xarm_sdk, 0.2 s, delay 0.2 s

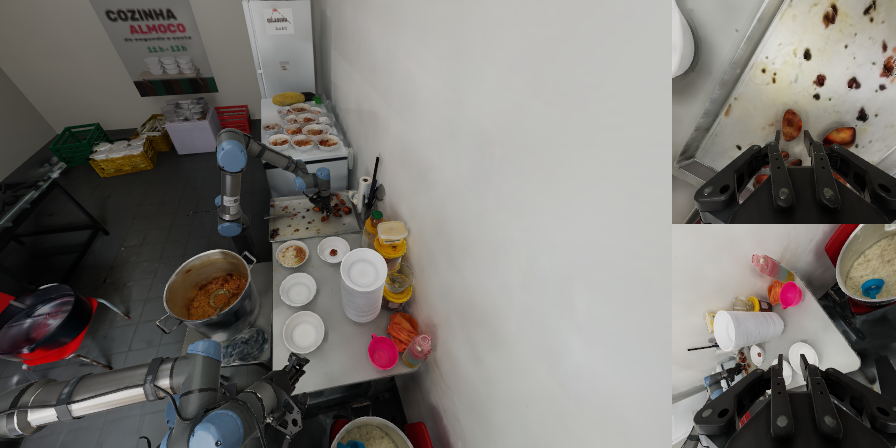R 369 -469 364, 46 47 -75, -45 -61 -66, 28. L 551 427 57, 0 0 -100, -60 80 0, 38. Camera 430 -664 1149, 11 67 -73, 99 -17 0
right.set_servo_cartesian([368.8, -469.5, 364.4, -138.8, -3.9, -39.9])
right.set_gripper_position(271)
left.set_servo_cartesian([550.6, 426.8, 57.0, 180.0, 0.2, -143.0])
left.set_gripper_position(372)

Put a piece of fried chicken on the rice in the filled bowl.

right.set_servo_cartesian([368.8, -469.5, 364.1, -138.8, -3.9, -40.0])
left.set_servo_cartesian([546.6, 425.7, 19.7, 179.7, -0.3, -144.5])
left.set_gripper_position(368)
